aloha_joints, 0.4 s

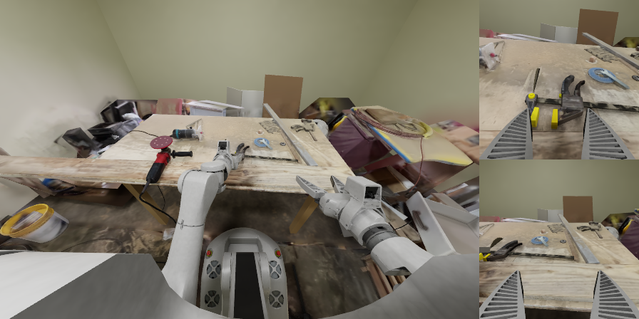R joints -144 5 8 -167 5 -24 7, 219 -254 162, 93 1 -35, 0 -100 -2, 119. L joints 80 -7 18 -135 -3 66 17, 438 73 82, 85 -9 -51, -7 -100 6, 88. Base. Camera -104 27 552, 74 0 -67, 0 -100 0
[1.405, -0.122, 0.319, -2.354, -0.046, 1.156, 0.288, 0.74, -2.511, 0.079, 0.139, -2.917, 0.084, -0.419, 0.122, 0.99, 0.000, 0.000, 0.000]

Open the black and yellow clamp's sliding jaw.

[1.181, -0.158, 0.359, -2.075, -0.067, 1.150, 0.337, 0.69, -2.511, 0.079, 0.139, -2.917, 0.084, -0.419, 0.122, 0.99, 0.000, 0.000, 0.000]
